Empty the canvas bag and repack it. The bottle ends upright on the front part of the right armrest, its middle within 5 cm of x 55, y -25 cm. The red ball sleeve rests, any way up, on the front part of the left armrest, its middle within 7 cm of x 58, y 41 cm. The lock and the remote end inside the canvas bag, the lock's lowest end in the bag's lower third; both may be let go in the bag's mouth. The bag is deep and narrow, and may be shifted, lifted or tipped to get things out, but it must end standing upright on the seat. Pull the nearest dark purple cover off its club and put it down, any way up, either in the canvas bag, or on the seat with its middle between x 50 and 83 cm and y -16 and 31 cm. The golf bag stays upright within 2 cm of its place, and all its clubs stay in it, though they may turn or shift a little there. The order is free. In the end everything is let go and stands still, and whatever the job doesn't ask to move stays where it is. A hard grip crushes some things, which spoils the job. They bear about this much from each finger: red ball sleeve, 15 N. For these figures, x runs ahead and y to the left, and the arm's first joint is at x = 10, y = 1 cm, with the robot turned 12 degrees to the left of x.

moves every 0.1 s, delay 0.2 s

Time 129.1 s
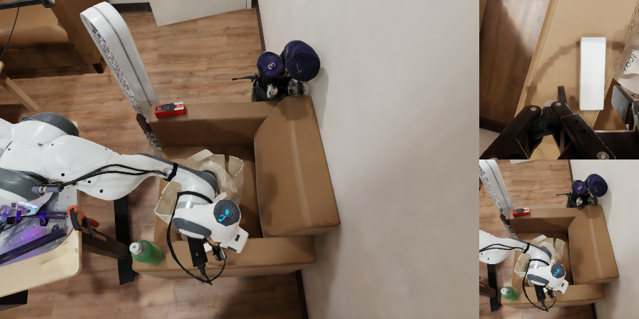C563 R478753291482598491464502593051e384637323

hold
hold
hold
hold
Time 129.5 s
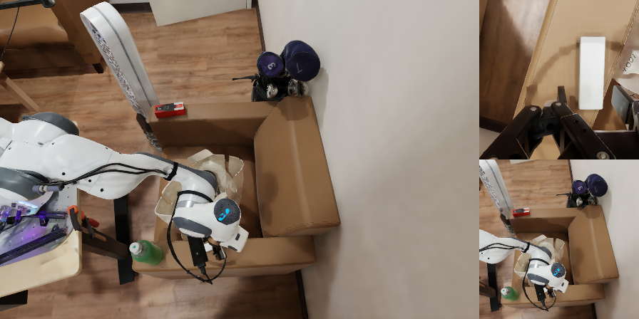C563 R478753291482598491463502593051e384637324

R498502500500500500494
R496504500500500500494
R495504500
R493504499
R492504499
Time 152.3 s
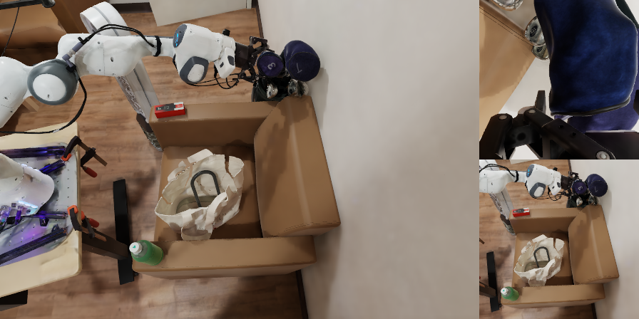C563 R529680439584551520530427561088e372644385

R504510509498499498460
R503509510498499498460
R502509510499499499460
R502509510499498499460
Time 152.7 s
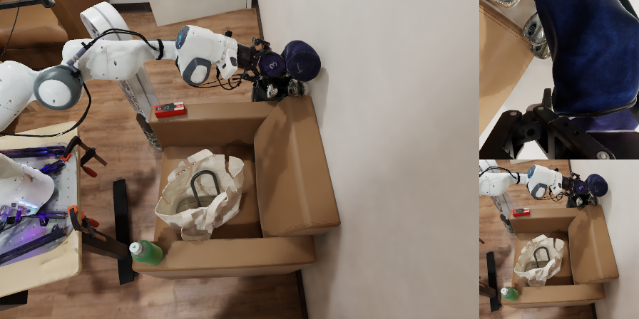C563 R531680439584550520529427561076e374647383

R500508510
R499508510
R498508510
R497508510
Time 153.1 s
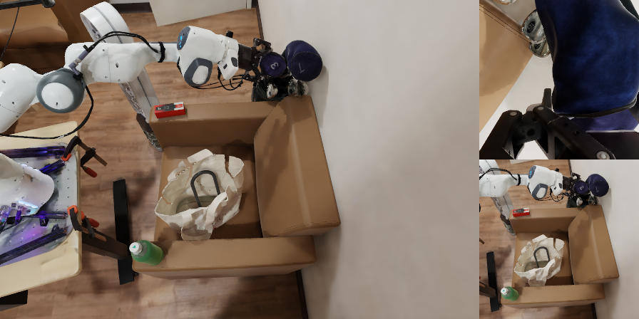C563 R532681439585549520528426562076e375650382

R496508510
R496508510
R496508510
R496508510
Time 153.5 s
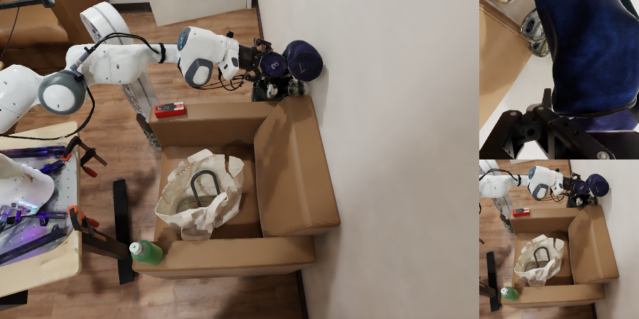C563 R533681439585549520528426562076e375651382

R496508509
R496508509
R495508509
R495508509
R494503506
R493499503
R492495500
R490490496
R488486493
R486481491
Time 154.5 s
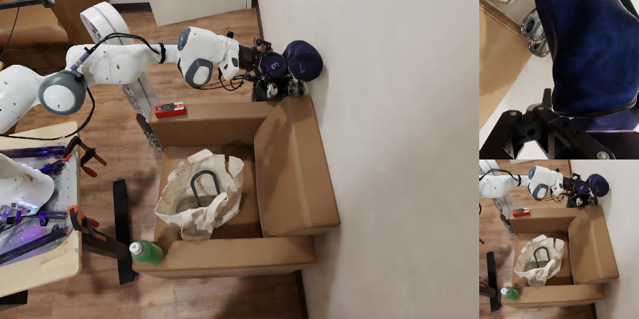C563 R533681439585549520528426562076e375650382

R483476490
R481473489
R478471488
R475472487
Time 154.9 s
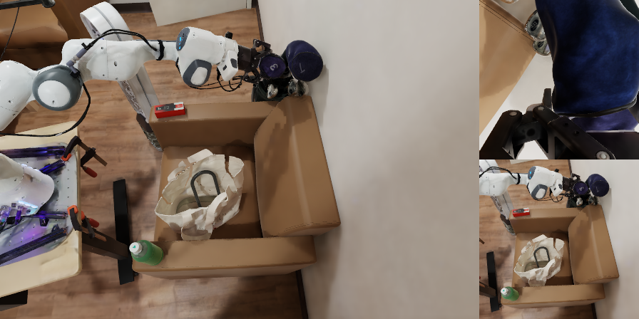C563 R531680437584550520529427561076e373645383

R473474486
R471476485
R470477483
R469477482
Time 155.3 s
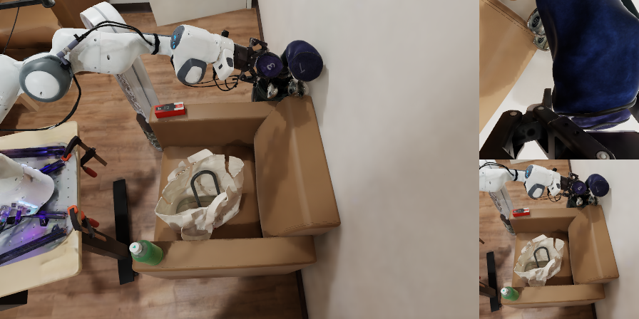C563 R528677435584551520529427562076e370636385

R468478483
R466481484
R465483485
R464484486
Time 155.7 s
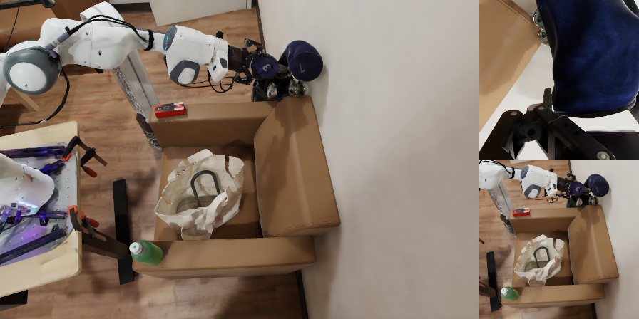C563 R524675430584550520529427562076e366628385

R462486486
R461487485
R459488487
R459489489
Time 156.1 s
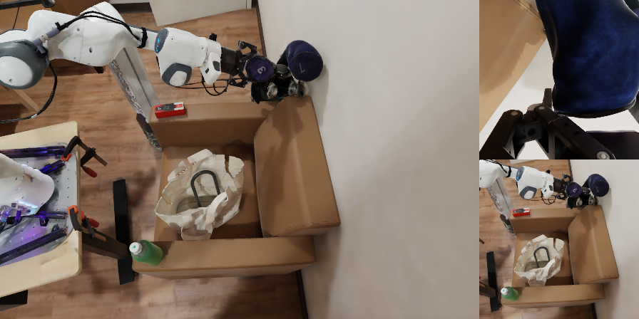C563 R519673426584550519529427563075e363620383

R461490492
R467490495
R470490497
R473490497
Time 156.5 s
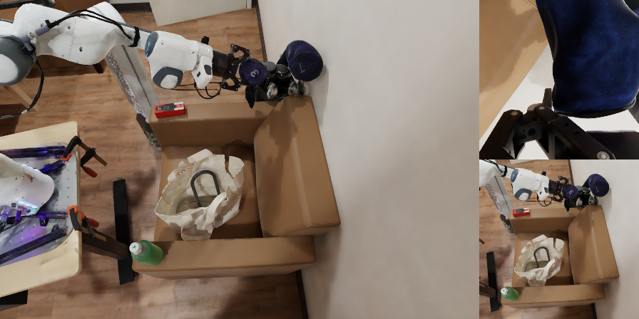C563 R513673422584551519529427562075e360613381

R474490497
R475489497
R475489497
R475488497
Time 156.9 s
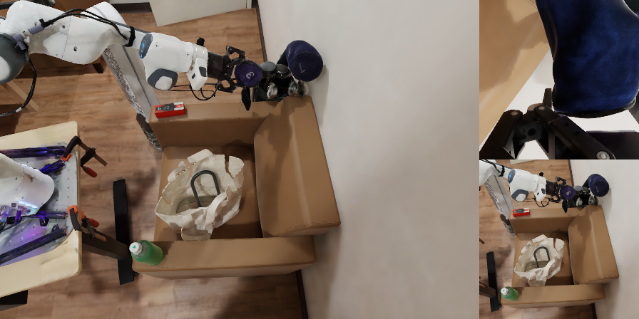C563 R509673420584551520530428562075e358609380

R478488498
R481488500
R483488501
R485488502
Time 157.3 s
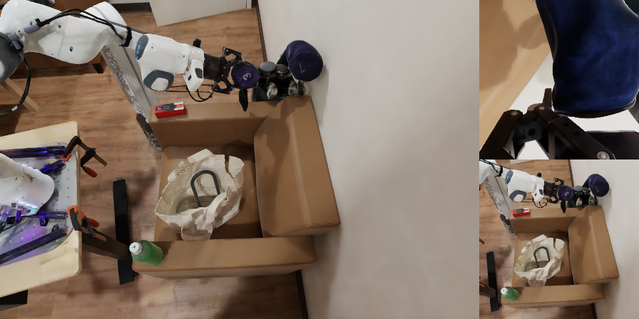C563 R506673419584551520530428562075e356607379

R486488502
R486488502
R488490501
R490494500
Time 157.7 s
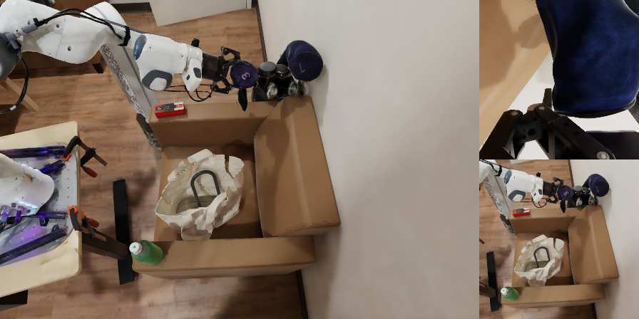C563 R505672419584550520529427562075e356606378

R494497499
R498500499
R500502500
R502502501
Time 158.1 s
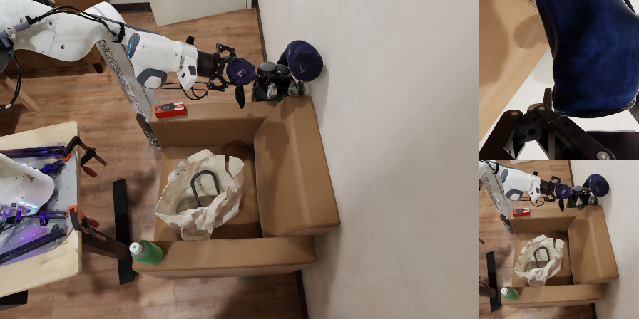C563 R502670419584550521527427563075e354603377

R503502501
R503501501
R503501501
R503501501
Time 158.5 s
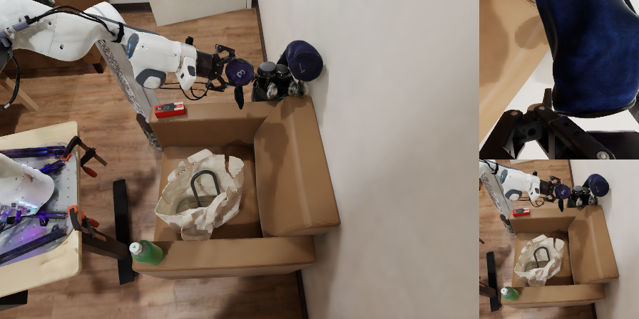C563 R502670419584550521528427563075e353603377

R503501501
R504500500
R504500500
R504500500
R504500500
R503500500
R503499501
R503499501
R502499501
hold
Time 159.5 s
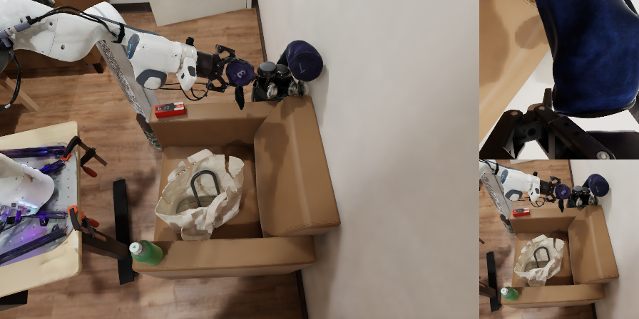C563 R502670419584550521527427563075e354603377

hold
hold
hold
hold
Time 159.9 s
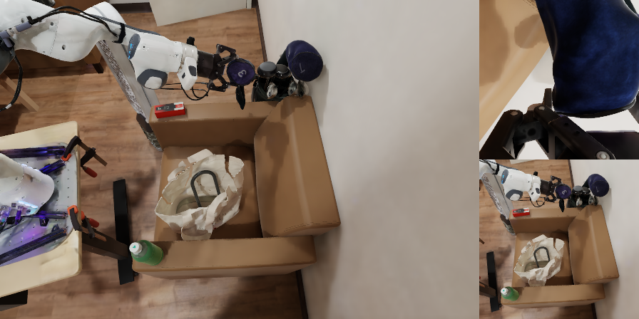C563 R503670419584549521527427563075e353604378

R489505490501505501490
R479510479501510502490
R468515472501514503490
R469514477500511503490
R467521478501512503490
R467528475501513504490
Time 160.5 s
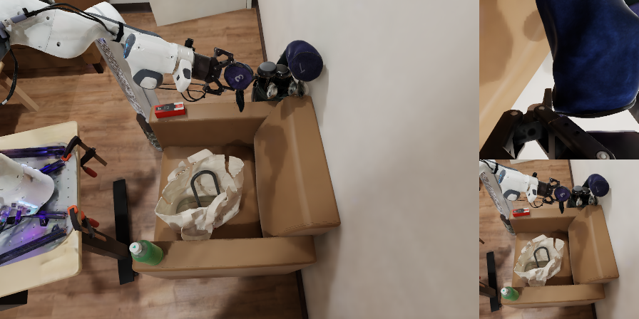C563 R499671415586550514533426559075e349604383

R466533471501515505490
R467541476501516506490
R469546481502516507490
R471549484502516506490
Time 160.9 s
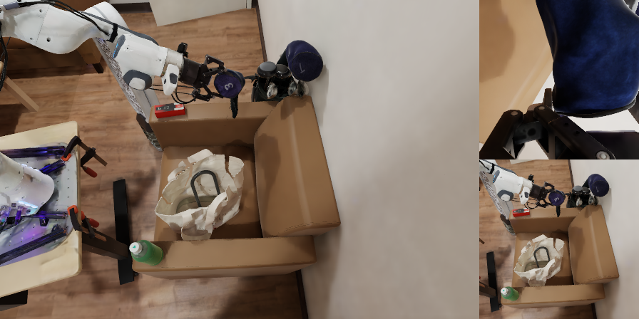C563 R491677409586551503542426553075e340607392

R480539486501512504490
R482540484501513504490
R481543482502514505490
R478547480502516507490
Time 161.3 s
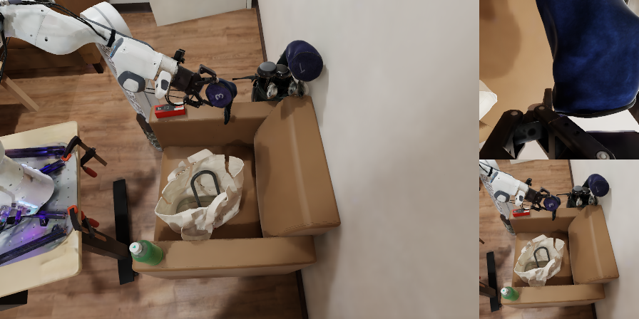C563 R483688409583555494552427544075e330616403

R481538482501513505490
R481539482501514505490
R480542480502515505490
R477547477503516506490
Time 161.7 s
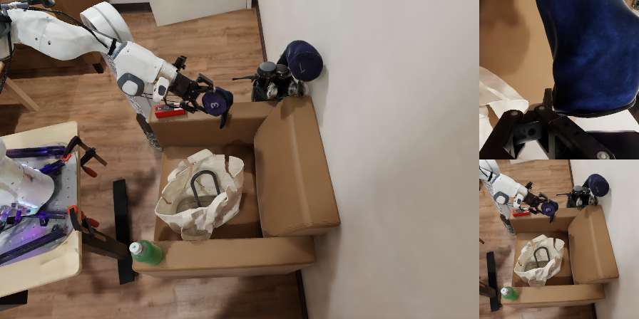C563 R478699408579559487560428535075e324627411

R481538478502513505490
R480539477503514505490
R479541476504515506490
R477545475505516507490
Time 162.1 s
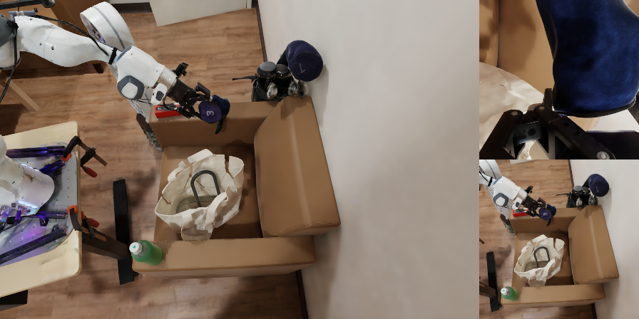C563 R473710407575563480566429525075e319637415

R480536477504513506490
R479538477505513507490
R477543477506514507490
R474549476508516509490e499512502
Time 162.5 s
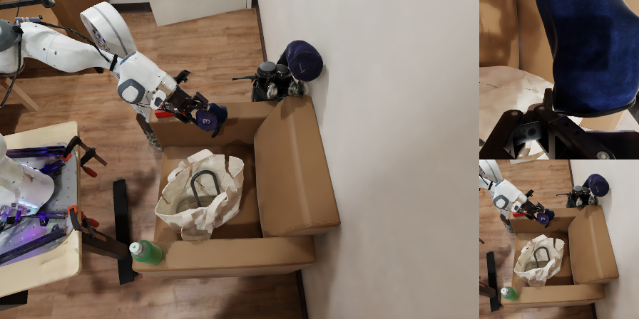C563 R468720405570567475571430513075e317643417

R478541478506513507490
R478542478507513507490
R477545479507513507490
R474550479509515508490
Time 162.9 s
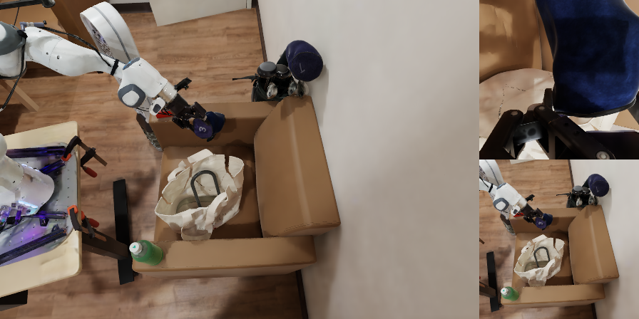C563 R464730402564572472575433500075e316647418

R479541480507512507490
R478541478507512508490
R477543476508512508490
R475547475509513509490
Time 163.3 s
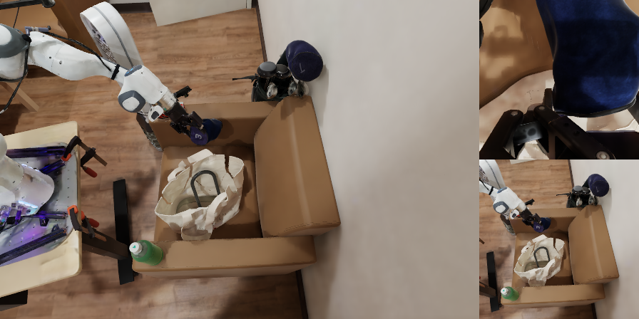C563 R458741400558576472576437487075e316650418

R472550474510513509490
R470550475510513508490
R470546476510512508490
R469543477510511507490
